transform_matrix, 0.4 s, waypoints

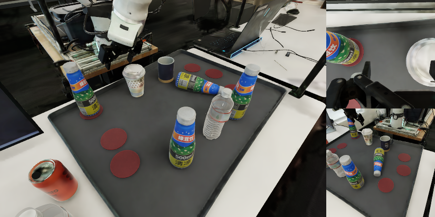R 430 -146 181, -46 -13 -88, -8 99 -11, 88. Camera 943 -350 477, -55 44 -71, 64 77 -1
matrix: -0.885 -0.077 -0.459 0.430 -0.019 0.991 -0.129 -0.146 0.465 -0.105 -0.879 0.181; gripper: 0.088

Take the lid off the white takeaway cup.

matrix: -0.986 0.162 -0.037 0.418 0.163 0.987 -0.012 -0.085 0.034 -0.018 -0.999 0.192
